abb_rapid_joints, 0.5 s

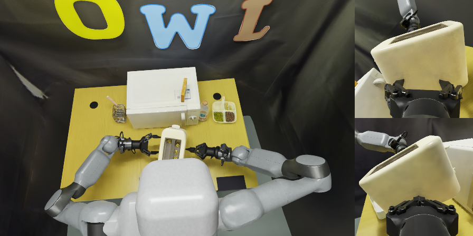R joints 22 15 -107 107 59 29 -23, 348 -104 170, 27 90 -35, 95 -31 -6, 0. L joints 42 -42 11 -91 -4 -40 47, 387 37 169, 1 -96 -29, -74 19 -64, 89. Camera 1 -41 1356, 42 -2 -91, -7 -100 -1
T_ROB_R: MoveAbsJ [21.5,14.8,-107.2,107.1,59.0,28.9,-22.5], vmax, fine, tool0;
T_ROB_R: g_MoveTo 0.0;
T_ROB_L: MoveAbsJ [42.2,-41.7,11.5,-90.6,-4.4,-39.7,46.7], vmax, fine, tool0;
T_ROB_L: g_MoveTo 89.4;

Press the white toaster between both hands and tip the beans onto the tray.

T_ROB_R: MoveAbsJ [20.7,17.5,-103.8,109.0,50.0,30.8,-17.3], vmax, fine, tool0;
T_ROB_L: MoveAbsJ [54.0,-36.9,2.8,-99.4,6.5,-41.6,32.3], vmax, fine, tool0;
T_ROB_L: g_MoveTo 88.2;
